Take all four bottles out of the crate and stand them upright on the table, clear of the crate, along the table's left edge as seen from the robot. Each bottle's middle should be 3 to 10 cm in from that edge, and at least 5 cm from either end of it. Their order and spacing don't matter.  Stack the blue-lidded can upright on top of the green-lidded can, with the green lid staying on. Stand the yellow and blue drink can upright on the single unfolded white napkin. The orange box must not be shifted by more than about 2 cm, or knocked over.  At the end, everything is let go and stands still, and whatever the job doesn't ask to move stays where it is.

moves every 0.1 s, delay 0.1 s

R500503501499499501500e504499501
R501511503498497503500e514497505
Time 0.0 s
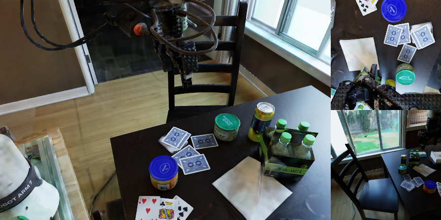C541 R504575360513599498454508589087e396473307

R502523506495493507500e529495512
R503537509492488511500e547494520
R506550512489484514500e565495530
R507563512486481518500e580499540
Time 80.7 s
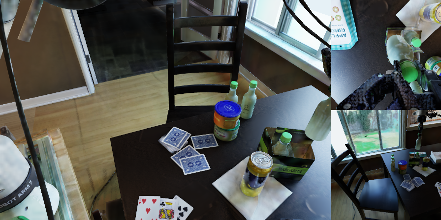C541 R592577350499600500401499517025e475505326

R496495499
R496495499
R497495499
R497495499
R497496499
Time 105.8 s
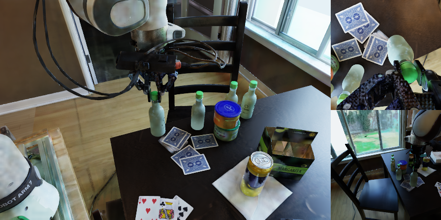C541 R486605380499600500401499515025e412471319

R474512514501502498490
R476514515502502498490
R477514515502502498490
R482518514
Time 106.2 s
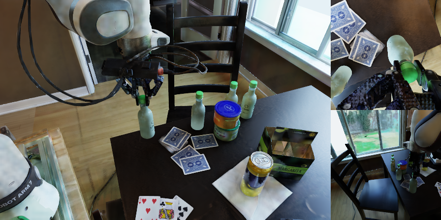C541 R478609382499600500401499515025e410471319

R488520512
R495517511
R498517511
R500516512
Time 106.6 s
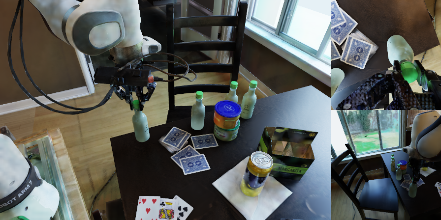C541 R472615383500600501401500515025e411471321

R501515512
R502514511
R502513511
R503512510
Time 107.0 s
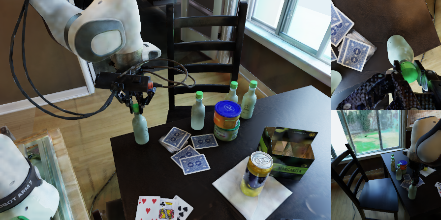C541 R472619383500600502401500516025e415472323

R503510510
R503507509
R504505509
R502504507499500499533
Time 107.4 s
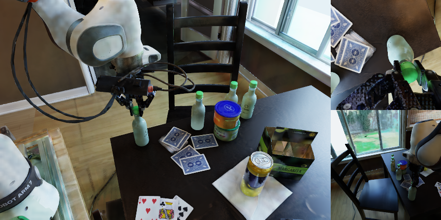C541 R471621384500600502401500516025e417472325

R501504505498500500533
R501503505498500500532
R501503506499500500524
R501503506499500500514
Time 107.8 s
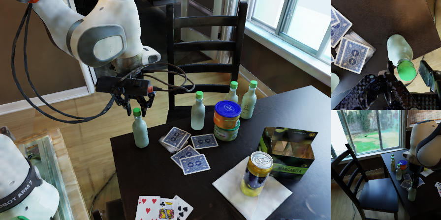C541 R471622383500600501401500516048e418472325

R501503506499501500505
R501503506
R501503506
R501503506
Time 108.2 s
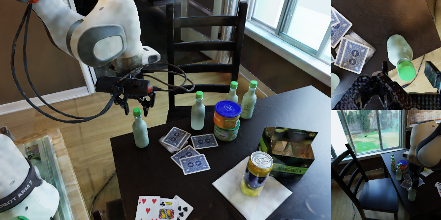C541 R471622384500600501401500516058e418472325

R502502505
R503502504
R503501502
hold
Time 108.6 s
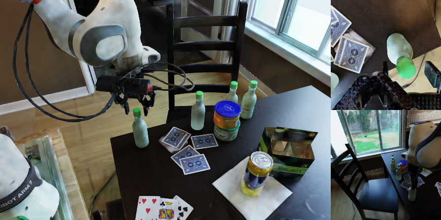C541 R471622385500600501401500517058e419472326

hold
hold
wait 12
R491494492497501504500
R483489485495503507500
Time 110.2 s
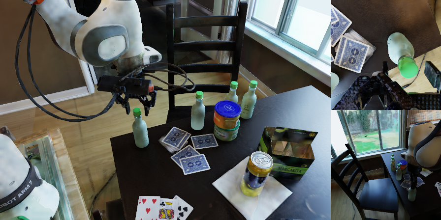C541 R472623385499600500401499517058e419473326

R484478488496503507500
R489468494498501505500
R496453502501499501519
R500442507502497499519
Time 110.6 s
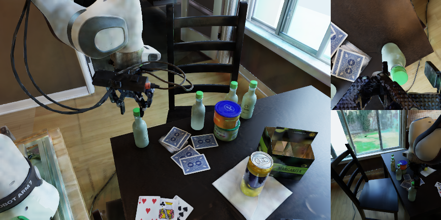C541 R469618381494600494402495520059e414472323

R506440513505497496526
R510443516507497495517
R506461513506498497507
R501479509505498499500
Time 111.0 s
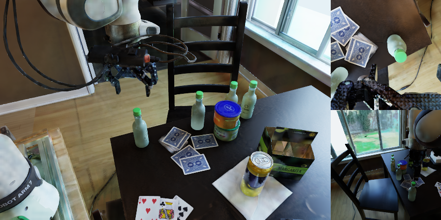C541 R472601383500600497402501518087e402471315

R497493506503499502500
R495500505503499503500
R495502504502499503500
R495502504502499503500
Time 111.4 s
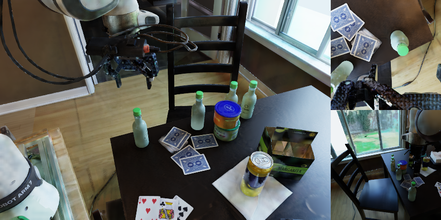C541 R473597384502600498402503517087e399472313

R496502504502499503500
R497502503
R499502502
hold
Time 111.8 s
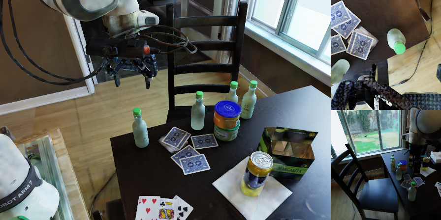C541 R472597385500600500401500516087e399472312

hold
hold
hold
R501499501
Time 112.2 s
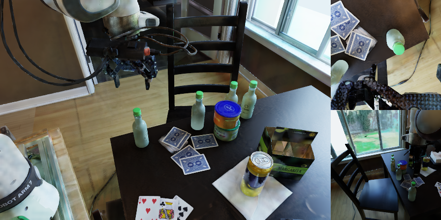C541 R471598385499600500401499516087e400472312

R501499501
R501499501
R501499501
R501499501
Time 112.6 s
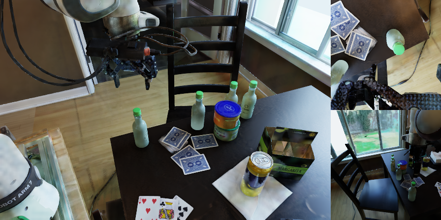C541 R471598385499600500401499516087e400472312

hold
hold
hold
hold
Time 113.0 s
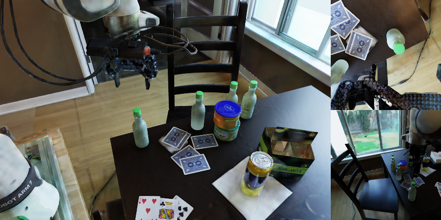C541 R472598385499600500401499516087e400472312

hold
hold
hold
hold
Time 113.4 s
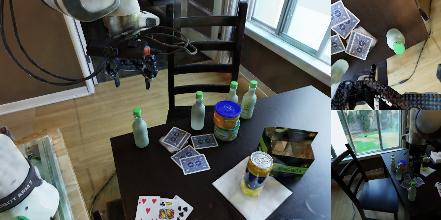C541 R472598385499600500401499516087e400472312

done
